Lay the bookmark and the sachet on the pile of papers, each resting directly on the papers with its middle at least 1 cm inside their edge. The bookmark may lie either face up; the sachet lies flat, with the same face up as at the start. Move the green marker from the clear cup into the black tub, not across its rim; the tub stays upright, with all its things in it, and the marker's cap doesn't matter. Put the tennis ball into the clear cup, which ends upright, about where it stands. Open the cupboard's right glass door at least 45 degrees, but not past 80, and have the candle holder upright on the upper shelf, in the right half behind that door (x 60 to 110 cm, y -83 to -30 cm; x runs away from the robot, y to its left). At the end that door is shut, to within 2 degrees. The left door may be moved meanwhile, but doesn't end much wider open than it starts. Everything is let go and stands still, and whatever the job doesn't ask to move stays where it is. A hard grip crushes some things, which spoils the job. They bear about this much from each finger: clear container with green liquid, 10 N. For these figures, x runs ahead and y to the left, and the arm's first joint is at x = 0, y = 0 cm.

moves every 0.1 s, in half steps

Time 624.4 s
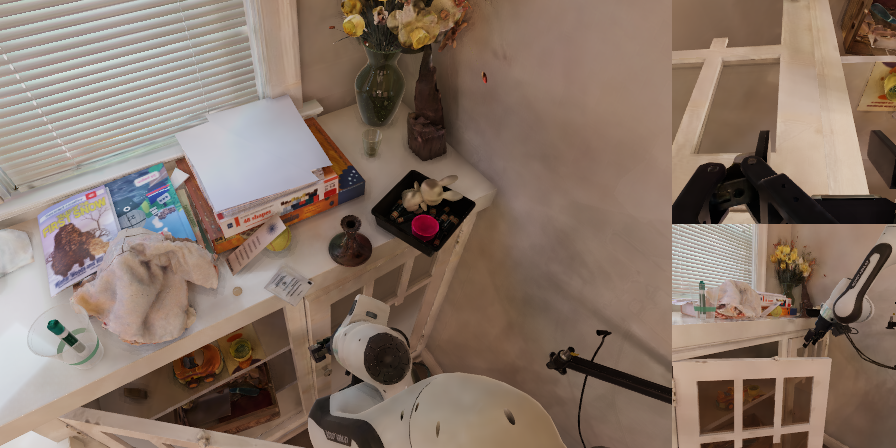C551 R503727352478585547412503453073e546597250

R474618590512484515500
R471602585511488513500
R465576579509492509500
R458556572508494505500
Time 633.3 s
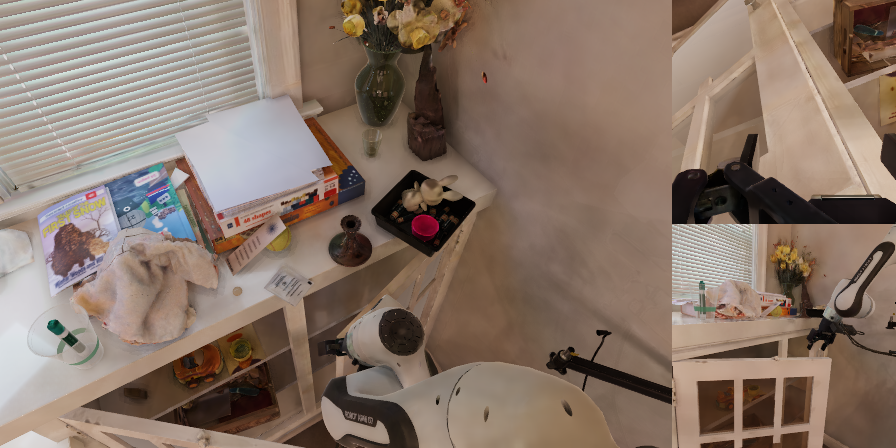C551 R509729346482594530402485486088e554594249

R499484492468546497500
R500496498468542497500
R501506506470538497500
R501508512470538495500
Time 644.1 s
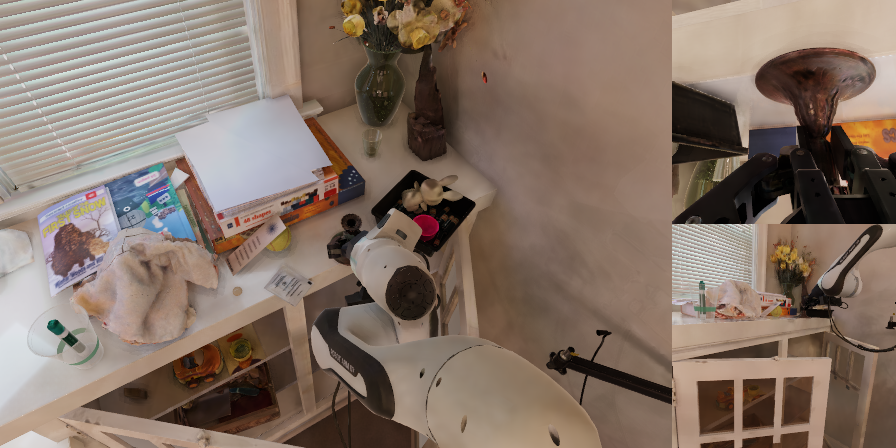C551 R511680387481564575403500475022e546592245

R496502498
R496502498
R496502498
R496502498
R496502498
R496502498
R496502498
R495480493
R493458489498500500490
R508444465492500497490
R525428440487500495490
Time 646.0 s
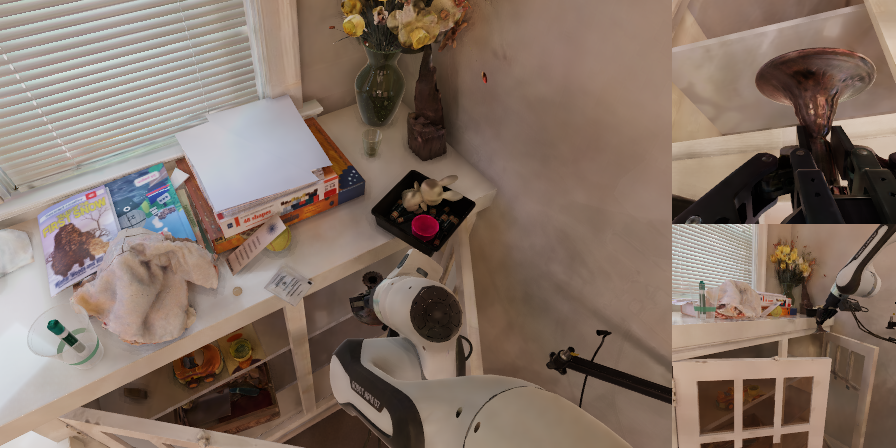C551 R523701362486583553404501473022e551587237

R505668511494496497490
R504668517494496495490
R501664528
R500660536500496498490
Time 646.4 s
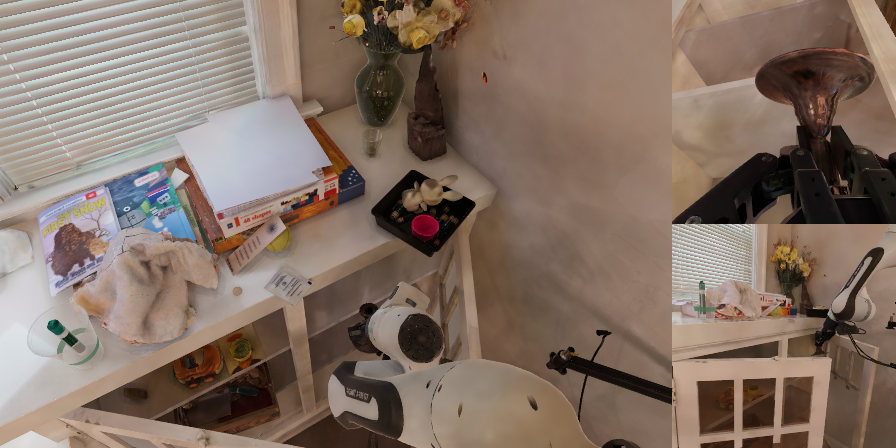C551 R523729359487587547404501472022e549598253

R488650555506496501490
R478644572512494503490
R466628595522492504490
R458618610529490507490
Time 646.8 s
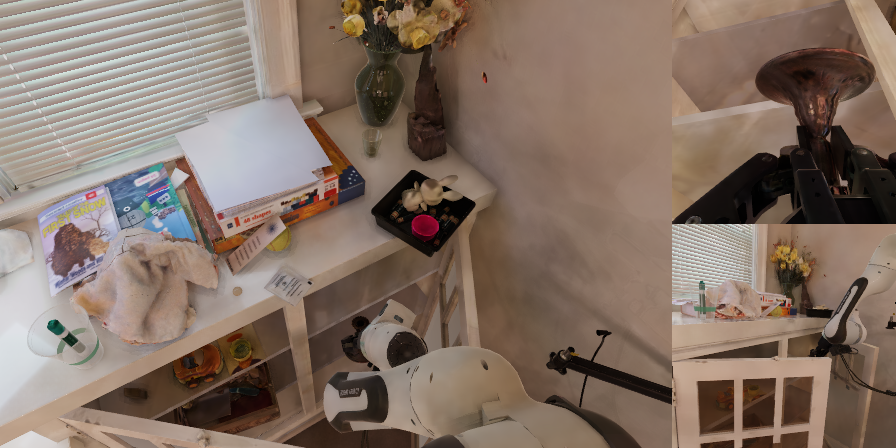C551 R518753364484586548405499470022e548617267

R452598624535490508490
R450584629539492510490
R449560633539492510490
R447544633541494511490
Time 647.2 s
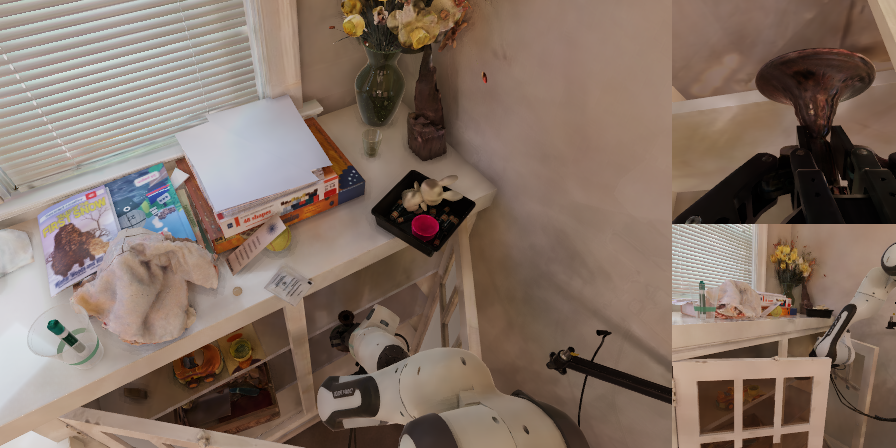C551 R510767378477577559406497466022e549640276

R449524631537496508490
R450514627536496506490
R453504620528496501490
R451500613524496499490
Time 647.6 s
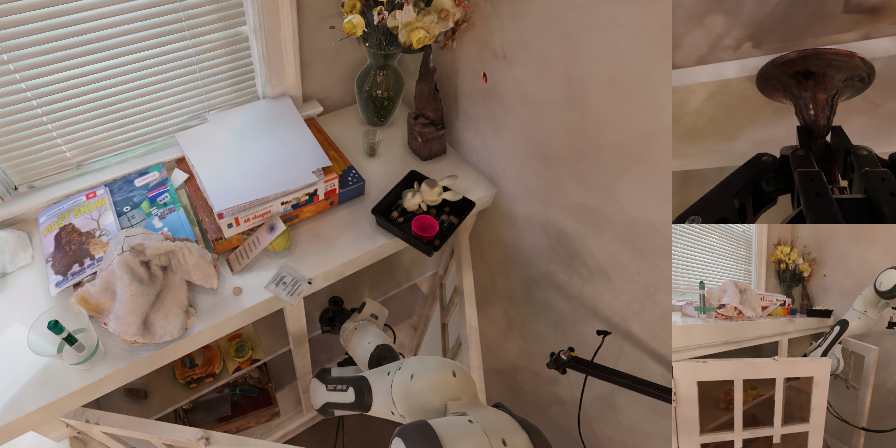C551 R503772392472569567406496466022e548659278

R455502596519496496490
R459504580515496496490
R471508559511496495490
R483512544509498495490
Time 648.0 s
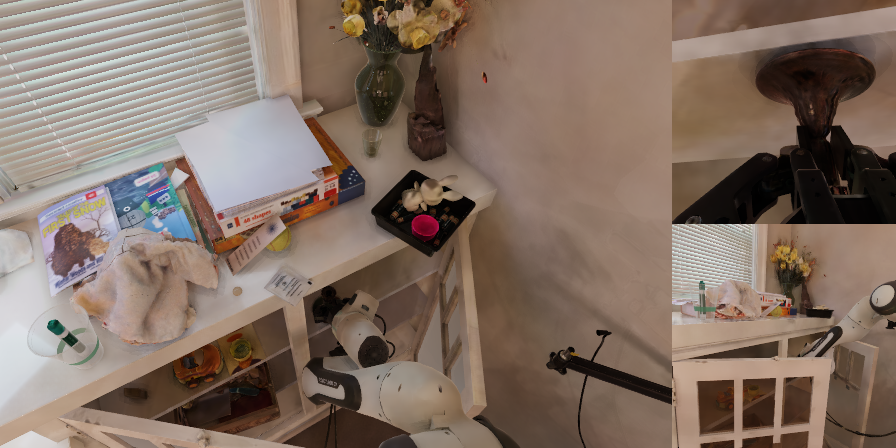C551 R498775400472566570406497465022e544671276

R490512533509498495490
R491512525507496495490
R492510519505496494490
R493508511503496494490
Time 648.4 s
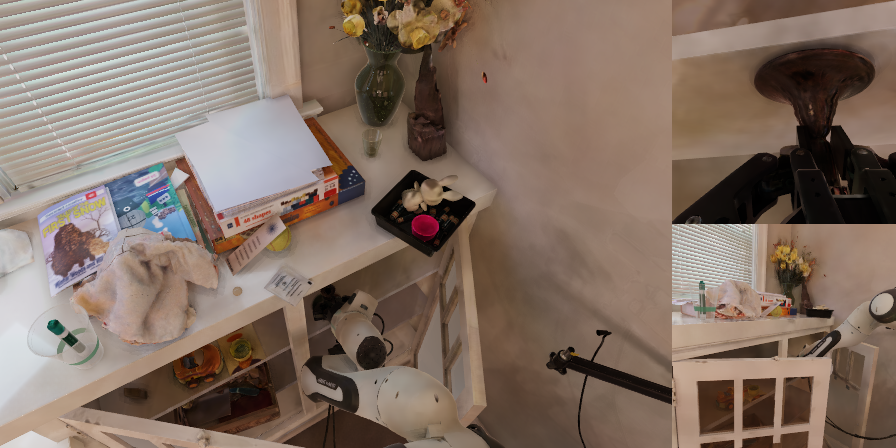C551 R498776403472564572406497466022e543676275

R493508507501496492490
R493508505501494492490
R494508503501494492534
R494506501501494492534
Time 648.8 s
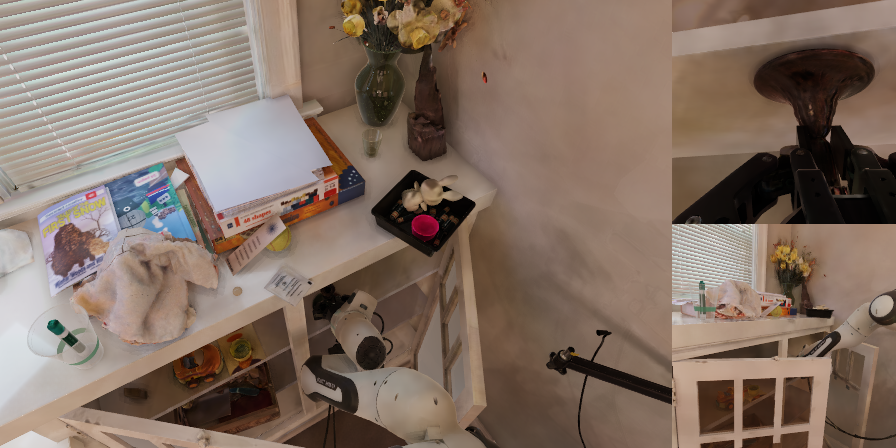C551 R497776403472564572406498465022e543678275

R494506501499496494534
R496504502500498496533
R497494506502500498523
R501490506502500498514
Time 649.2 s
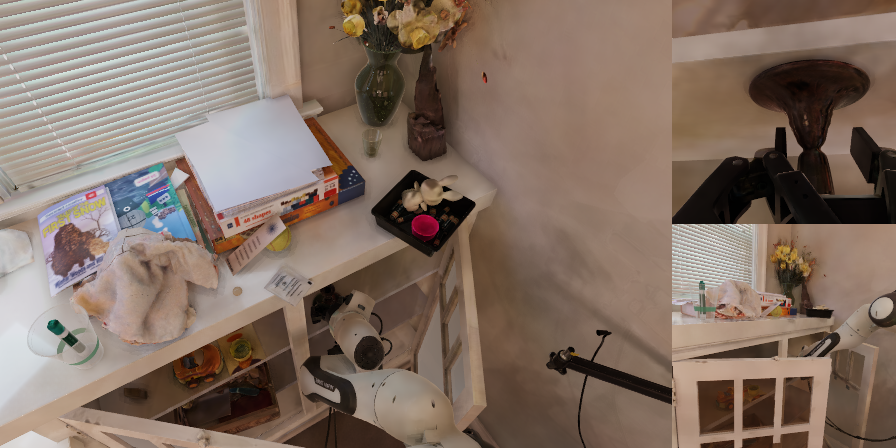C551 R496778403472565571407500464054e542679274

R502490504
R504492502
R502496500
hold
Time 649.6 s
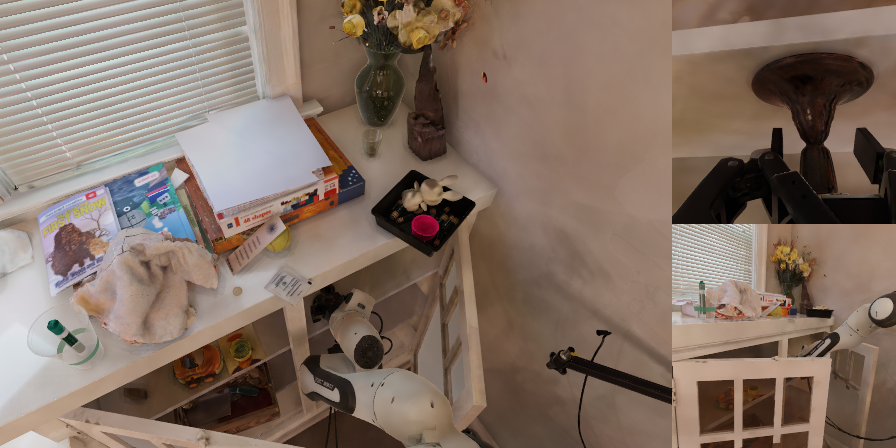C551 R497777404473564572407500464056e542679274

hold
hold
hold
hold
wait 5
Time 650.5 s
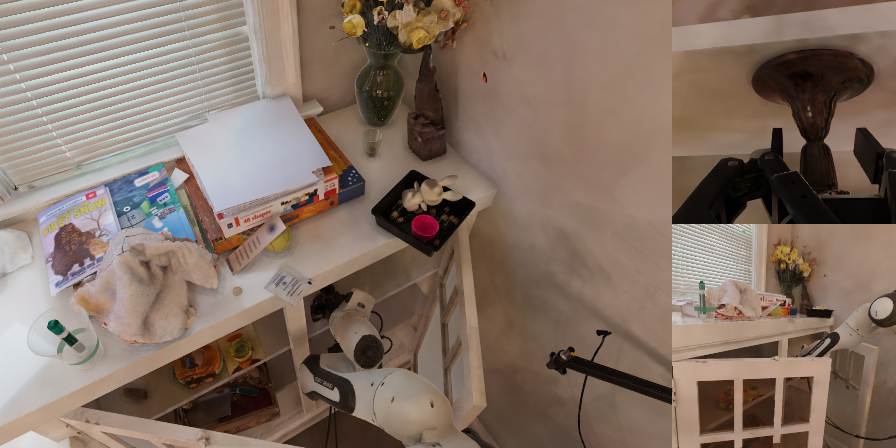C551 R497777404473564572407500464056e542679274

hold
hold
hold
hold
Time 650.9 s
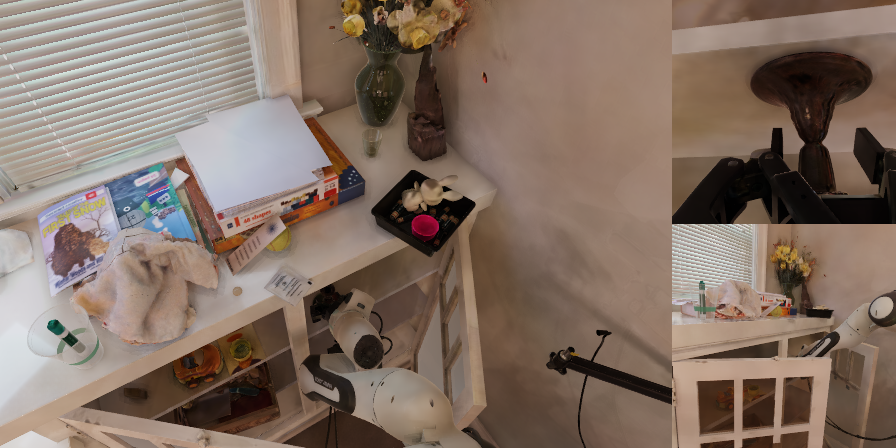C551 R497777403473565571407500464056e542678274

hold
hold
hold
R512494485
R521486470496502500500
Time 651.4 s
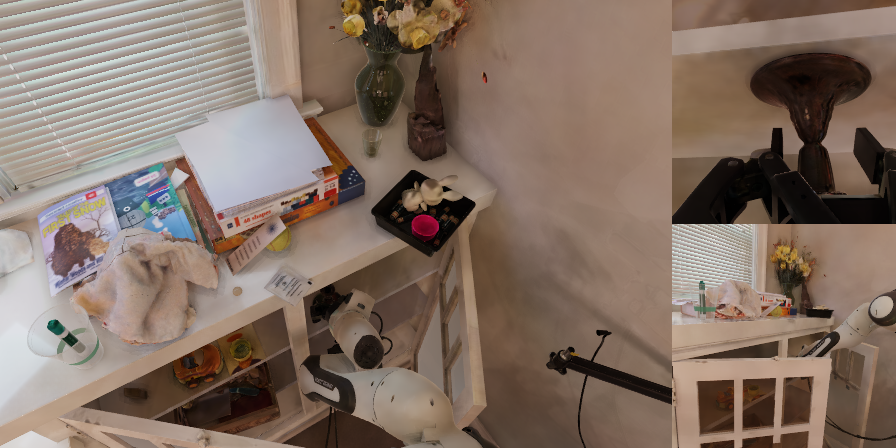C551 R497777403473565571407500464056e542678274

R533478453494502499500
R543470442490500499500
R546460431486500496533
R547452421482500496533
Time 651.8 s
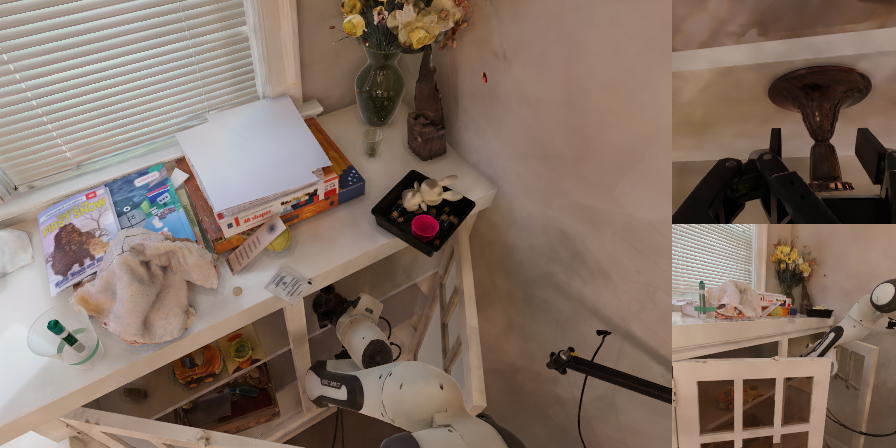C551 R503774397474567569406501465063e545665277

R544440410477500493531
R541430404473500491521
R540414394465502488512
R541406384457502487500
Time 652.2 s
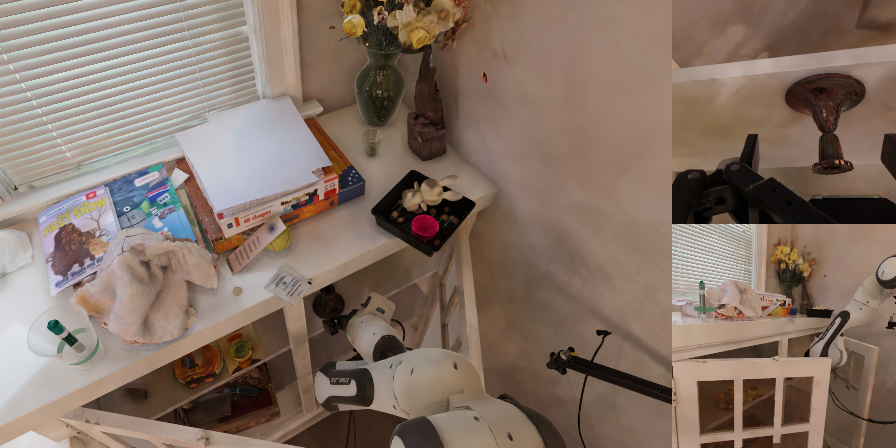C551 R511766387479576562406502466089e547644277

R540394376453504485500
R540386370451504485500
R537376361453506487500
R536372357455508489500
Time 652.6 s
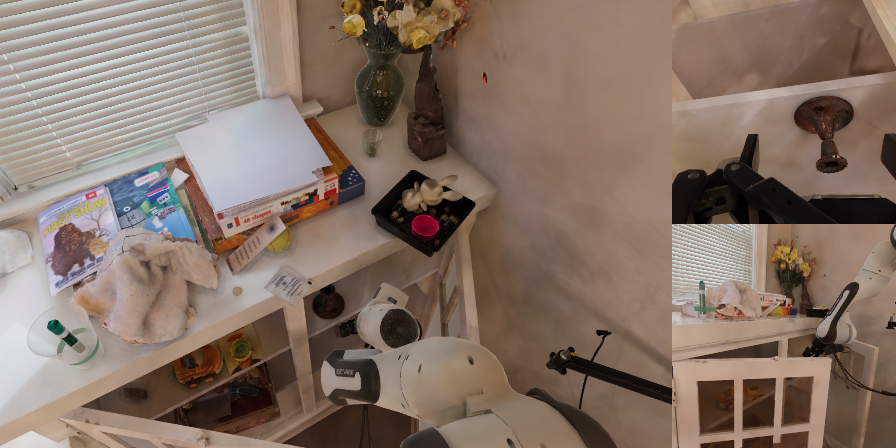C551 R518753374486588546405502467089e546621269

R532366353459510489500
R530362352463512490500
R530360354469516493500
R532360357471518493500
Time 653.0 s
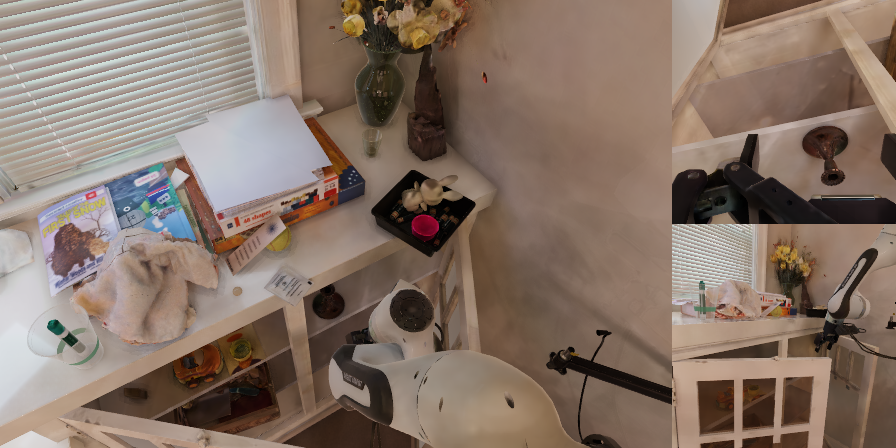C551 R527734354494596529403501474089e545598252

R551372363475520491500
R572382371477524489500
R605408387483528486500
R627430403486532484500
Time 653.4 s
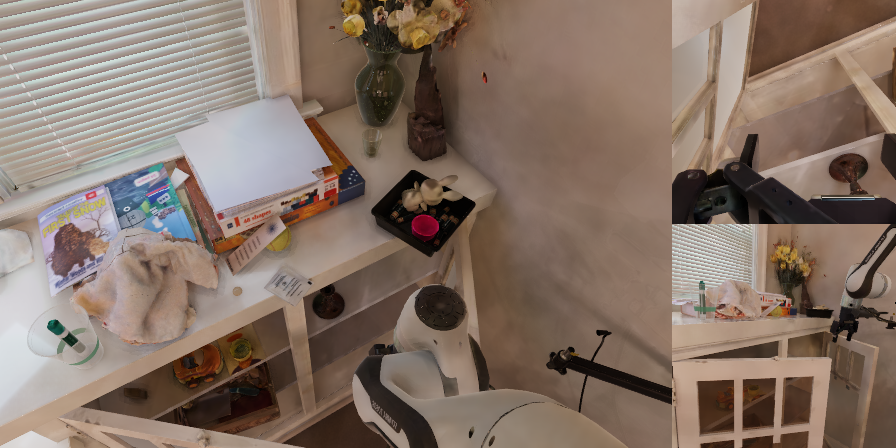C551 R542717333502599515401503490089e551583231

R641460425490532483500
R647480442494532483500
R633506462498528484500
R617522477498524484500
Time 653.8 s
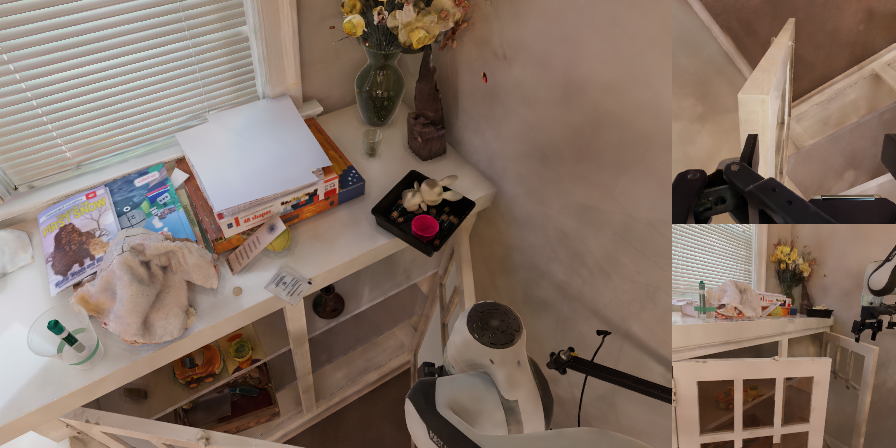C551 R565716320510599509401510508089e558579222

R579544497500514486500
R544560517503506490500
R506560535505500492500
R481558542505496492500
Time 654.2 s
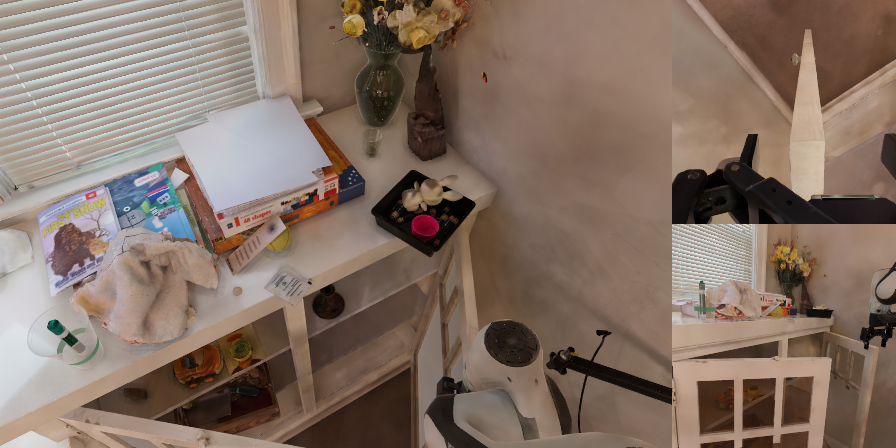C551 R572723315513599506402512515089e558580225

R456538550507494495500
R436520553506494497500
R415508559508492499500
R403500562510490501500
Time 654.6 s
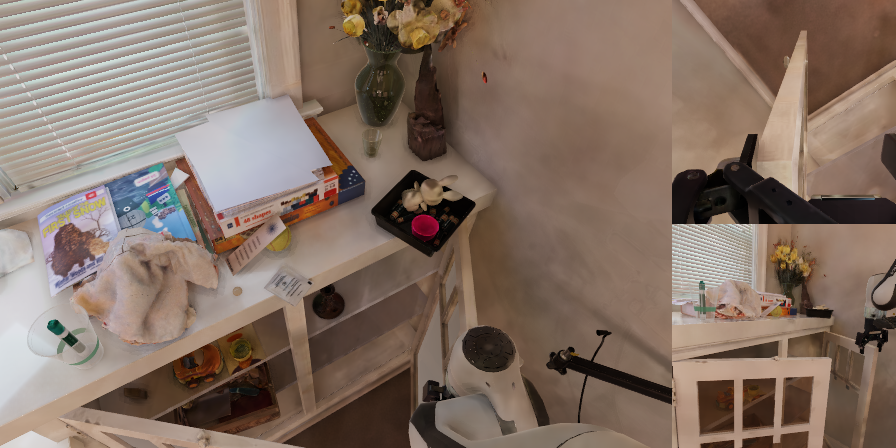C551 R565727315513599506402512514089e556582229

R384498570511488505500
R365498574513486507500
R350500582515482510500
R342504587515480510500
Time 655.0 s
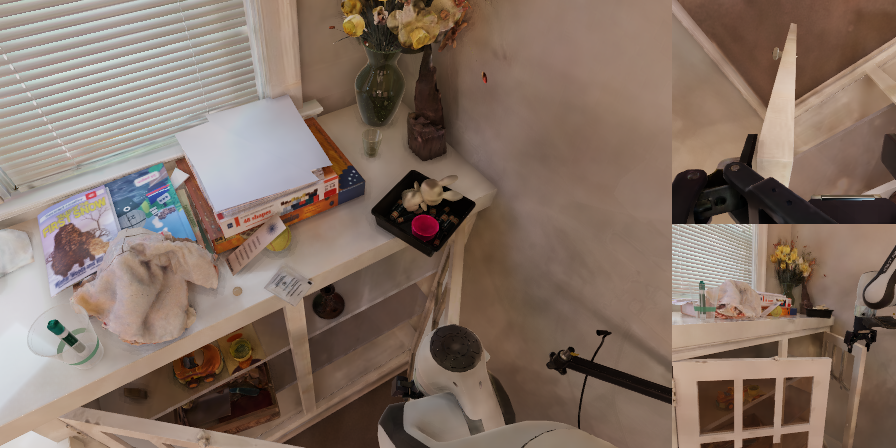C551 R548727319508599511401507509089e552582229

R339506595519472510500
R336508599521464510500
R342512603525456509500
R346514606527452509500
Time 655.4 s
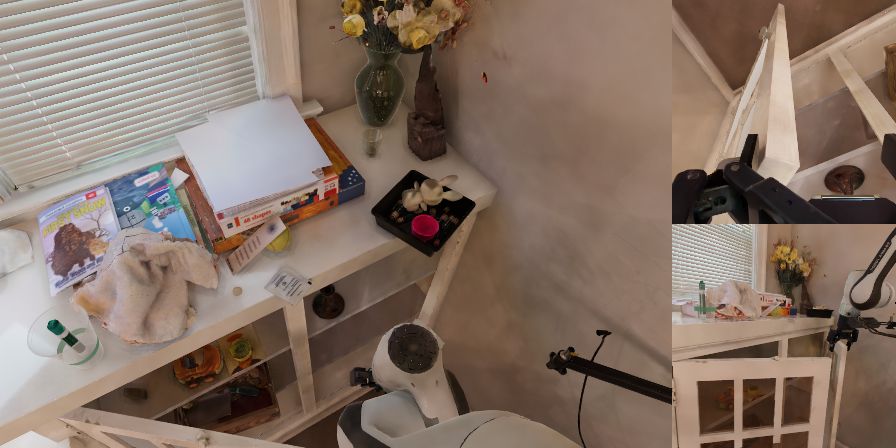C551 R527726327499598520400500495089e547585233

R354520607527450507500
R360524607528452505500
R373528609528456505500
R384534606526460503500
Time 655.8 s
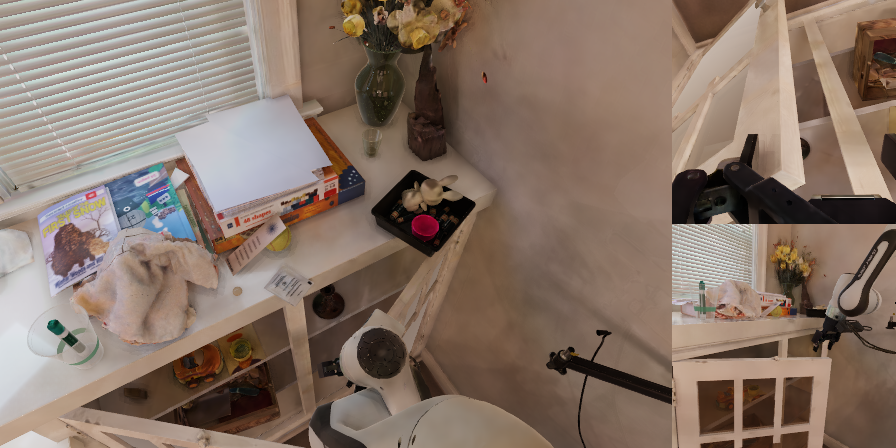C551 R511728337492595531403499475089e542589240

R394536603526462503500
R400538602526464503500
R407534594524468503500
R414532589524472501500
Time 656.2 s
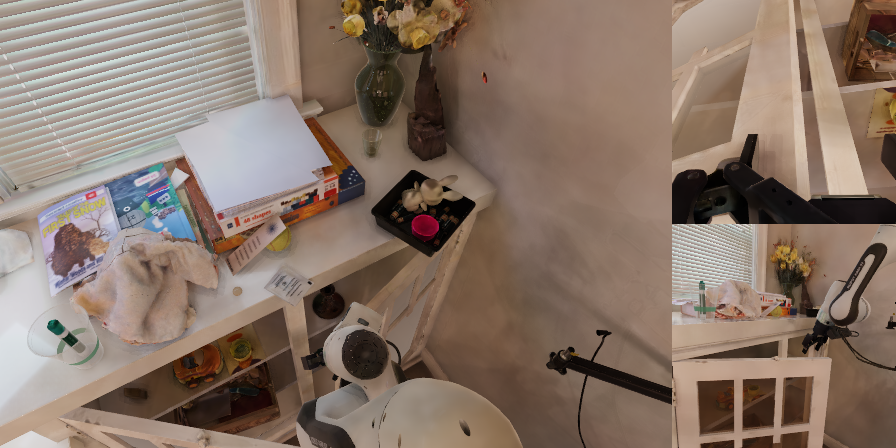C551 R502732346486591539407502464089e538596248

R418530586522474500500
R419528582522476500500
R423526576520478500500
R428524571518480500500
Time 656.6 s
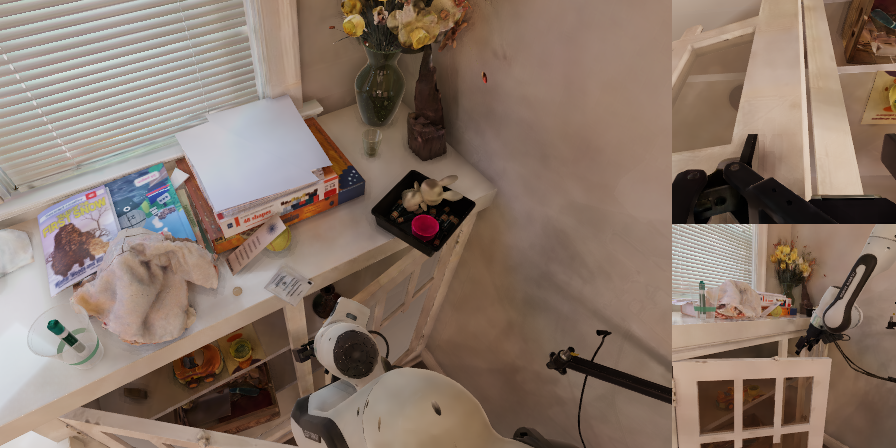C551 R496734353484588544409504458089e535601252

R433522565518482502500
R437520562516482502500
R442518556514484500500
R444516552514484500500
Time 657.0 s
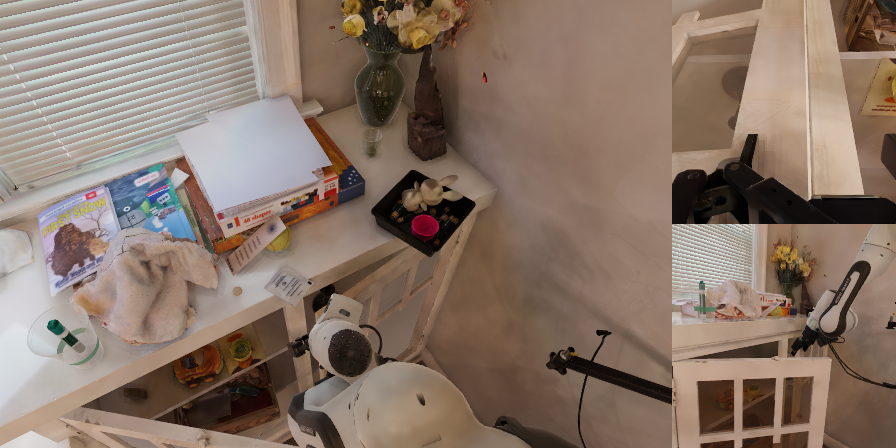C551 R492736358482586548411506455089e533606256

R446514548512486499500
R447512545512486501500
R447512543510486501500
R449512541510486501500
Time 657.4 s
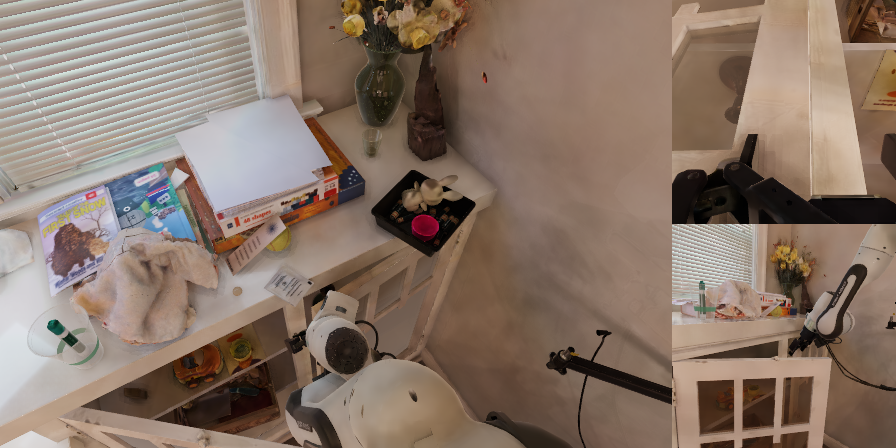C551 R490737361481585550412507454089e532608257

R452512537510488501500
R454512531508488501500
R457510527508490501500
R459510524508490501500
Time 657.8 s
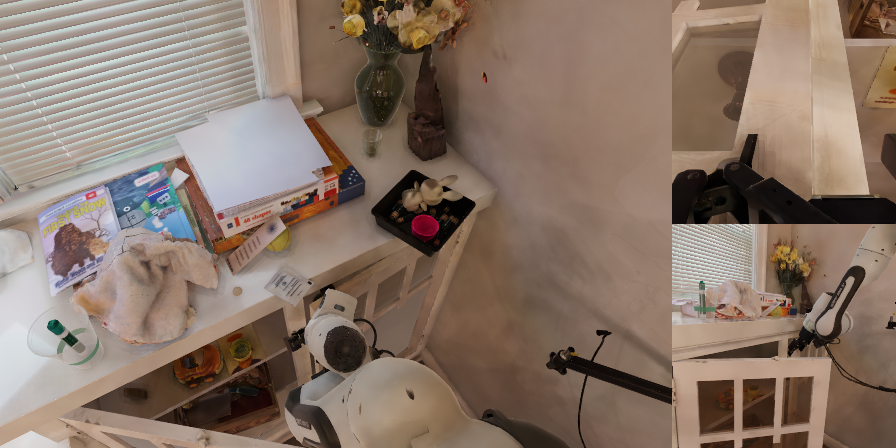C551 R490737363480584550412507453089e532610258

R459508524508490501500
R459508522506490501500
R463508522506490501500
R472502519506494501500
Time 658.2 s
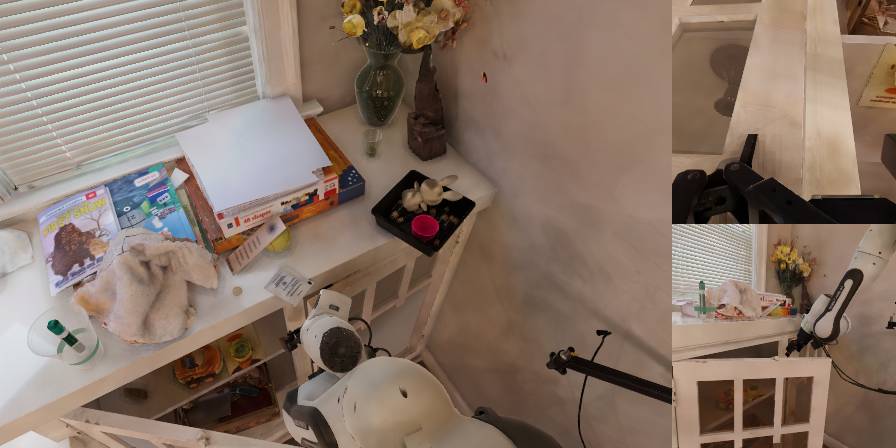C551 R486738364479583551414509451089e531612259

R482498514
R491496507
R500496502
R504494500
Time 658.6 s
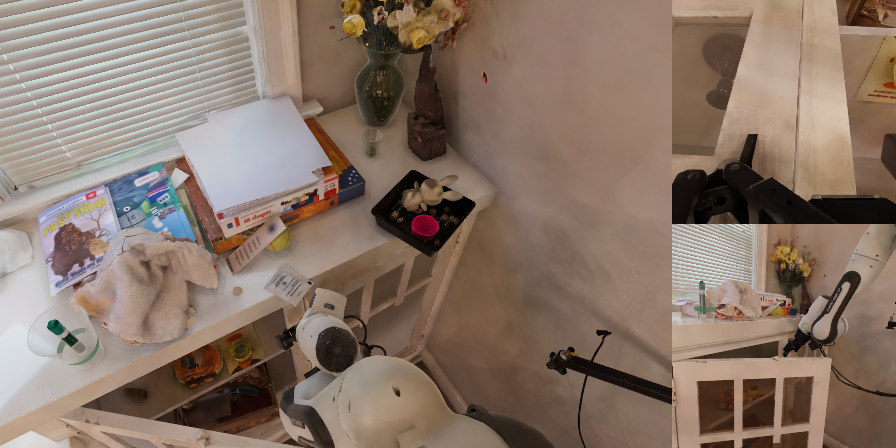C551 R484739366478582552414509450089e530613260

R504494500
R504494500
R504494500
R504494500
R504494500
R504494500
R502496498
R502496498
R500496498
R500496498
R506480481494504499500
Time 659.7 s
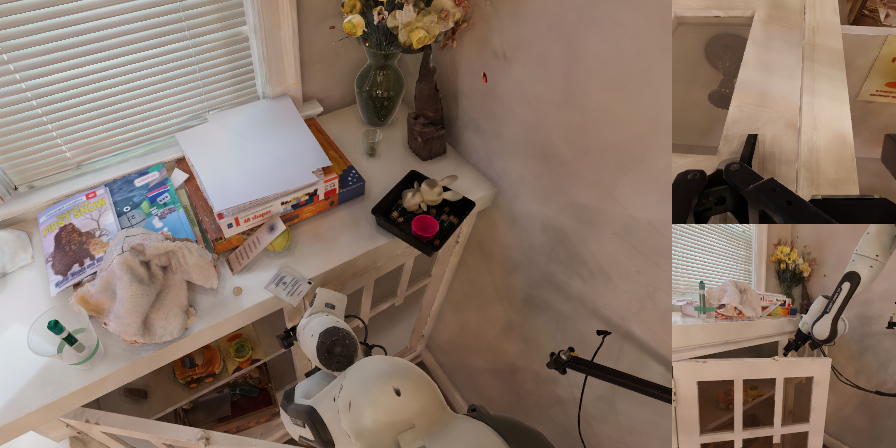C551 R484738366478582553414509450089e530613260

R512462465492506499500
R523430432484514500500
R533408401478520500500
R531380379476520499500
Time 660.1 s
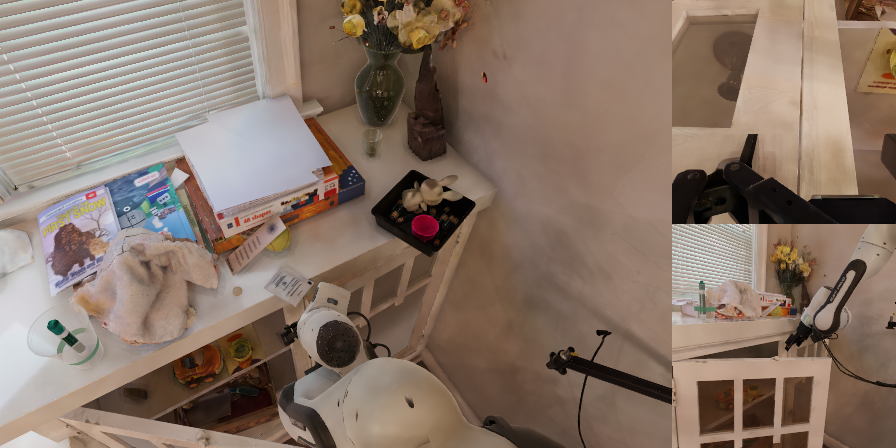C551 R486728362480583551412508453089e532604253

R525358366476516499500
R510342370482508500500
R501334379488502501500
R488334388494496501500
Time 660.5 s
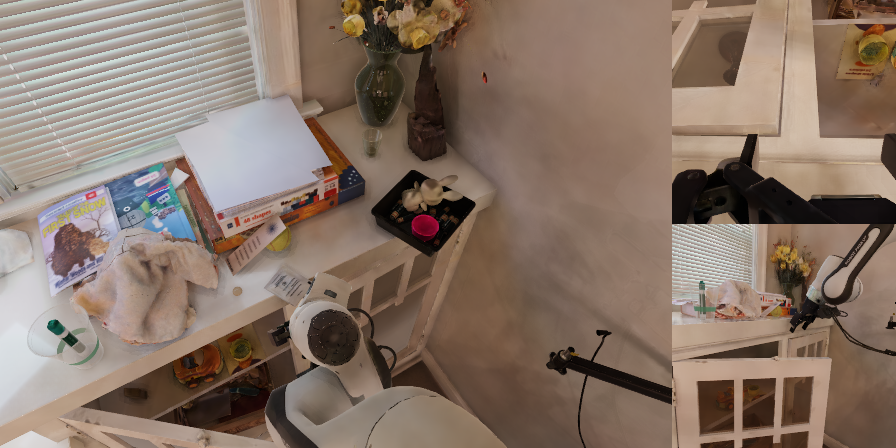C551 R485703350481585548411506454089e538588235

R479340393496492502500
R457354397498488502460
R436366401500484504460
R408388405501480506460
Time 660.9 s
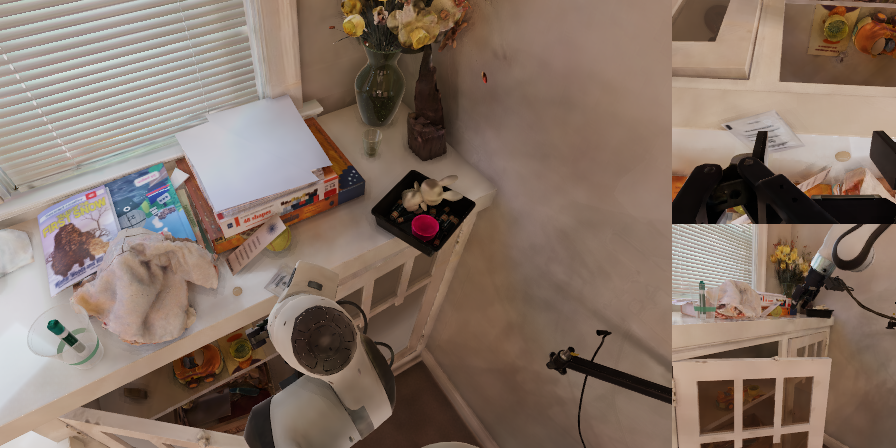C551 R477677339475583549415505447071e548579218

R385406407501478508460
R367422411501474510466
R358432416501474510476
R351434423501472510486
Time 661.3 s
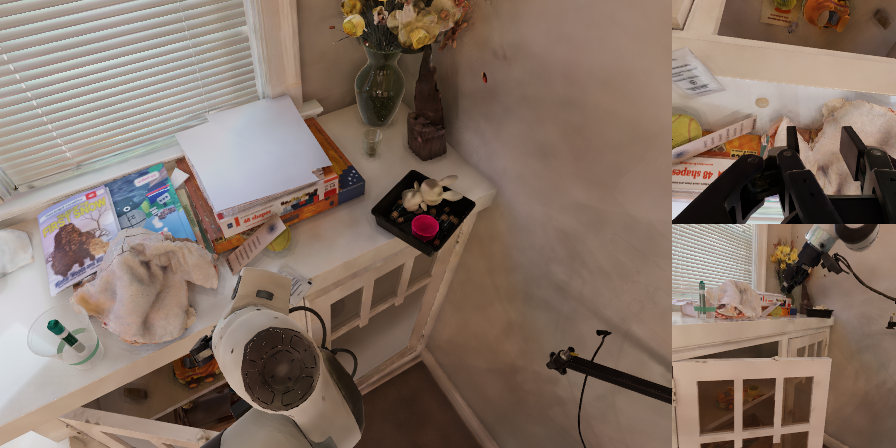C551 R457662326463579549423502437034e551577211

R349432431503472510500
R342438438505472511500
R335444446505472513500
R333470466507476513500
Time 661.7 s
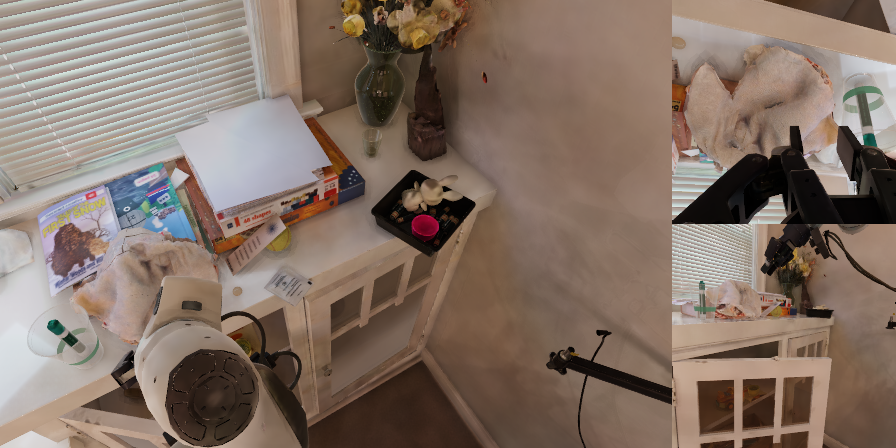C551 R435649316450574546433500426032e548577210

R330492488508482515500
R334520512512488517500
R334540528514490520500
R358550533510496517500
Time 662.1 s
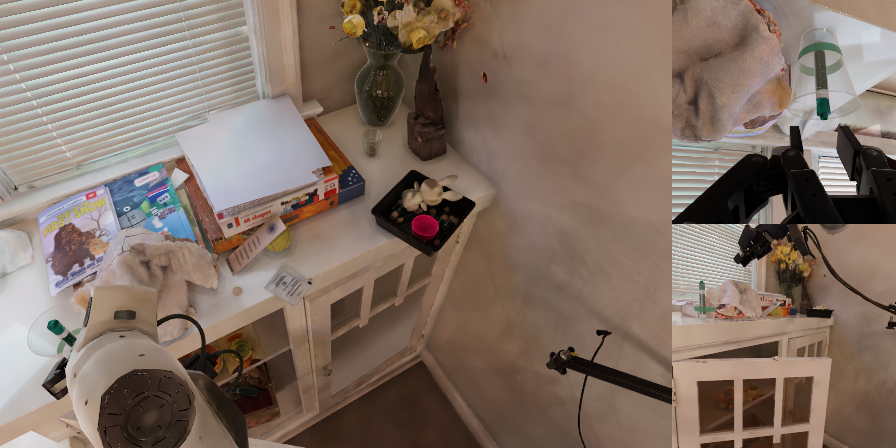C551 R414647314441566546439501421032e538580215

R380550533509498513500
R419536525503500508500
R449522521501502506500
R470512515
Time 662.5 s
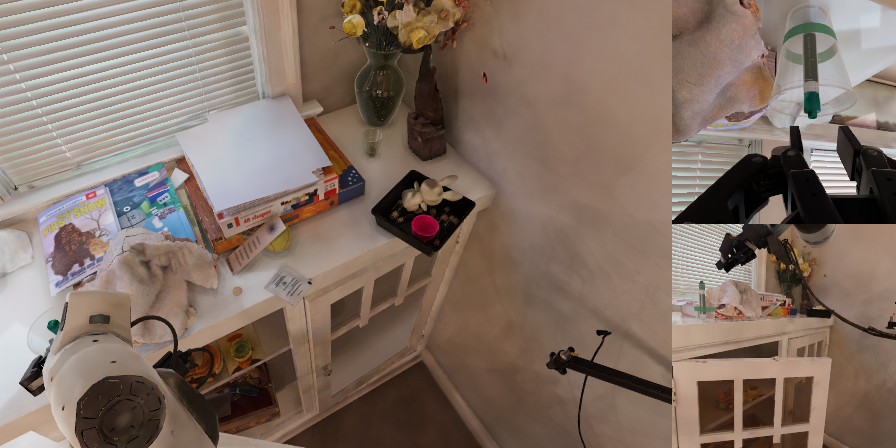C551 R404651317438562547440501420032e530584221

R481510508
R483512504
R484516502
R486518502
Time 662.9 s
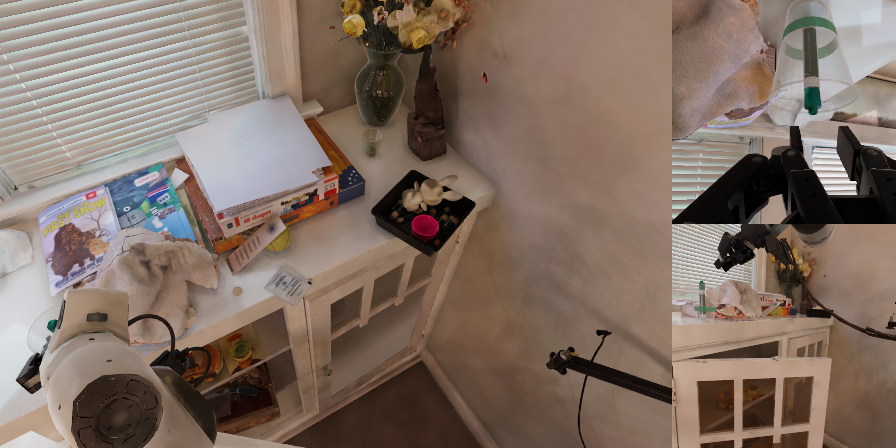C551 R403651317438562548439500421032e529585221

R488514503
R494508503
R498502504
hold
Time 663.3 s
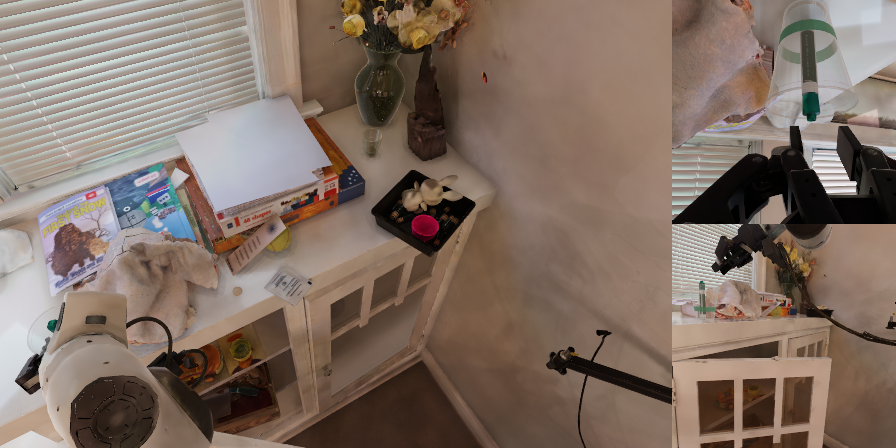C551 R401653318438562548439500421032e527586222

R502496500
R502496498
R502500496
R504500496
R504500496
R504500496
R504500496
R504500496
R485512506
R468524515
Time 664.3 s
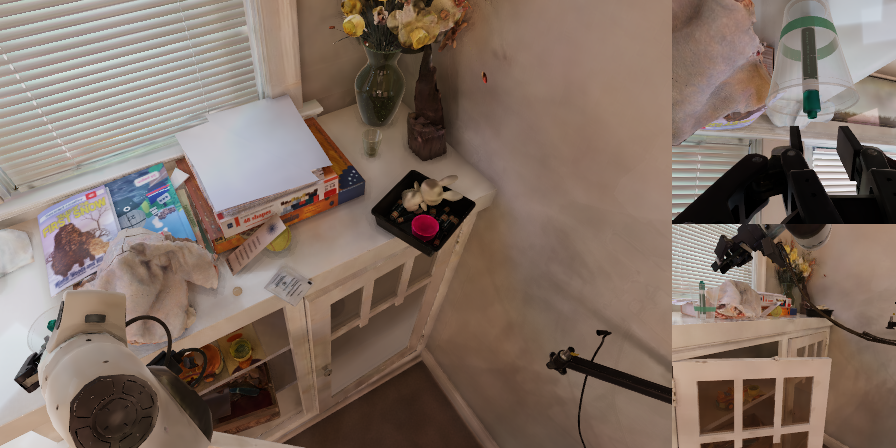C551 R401653318437561548439500421032e526586223

R453536525500498498500
R440544534
R440544536
R442540534
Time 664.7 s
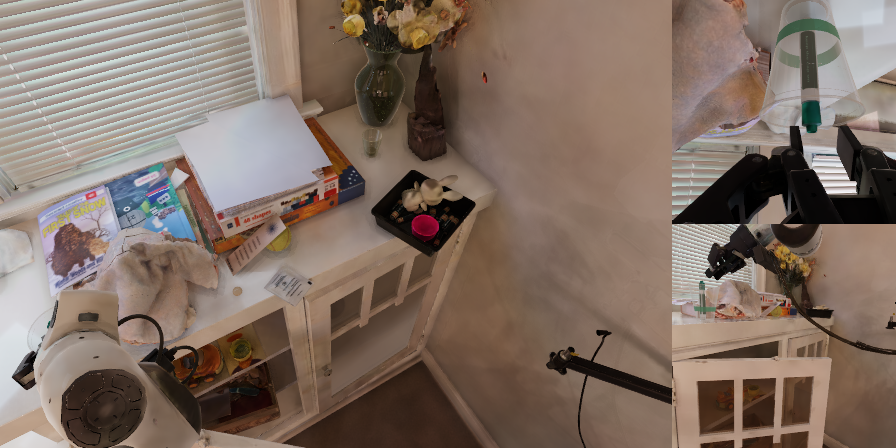C551 R396658321438562548439500421032e522590226

R448534533
R452530531
R457530529
R459530530
